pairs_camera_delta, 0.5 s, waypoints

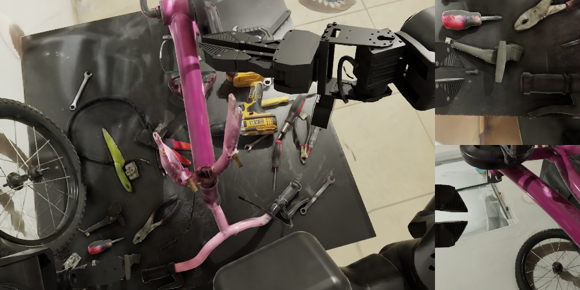R -14 -159 554, -90 -25 36, -42 75 -51, 14. L -296 347 862, 0 31 95, 25 92 -30, 13. Camera 971, 0 -31 -95

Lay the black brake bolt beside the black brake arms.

R: position x=+0 y=+0 z=+0 rotation rx=+0.2 ry=-0.3 rz=+0.0 grip=+1 | L: position x=+26 y=-32 z=-72 rotation rx=+0.9 ry=-0.3 rz=-0.1 grip=+35
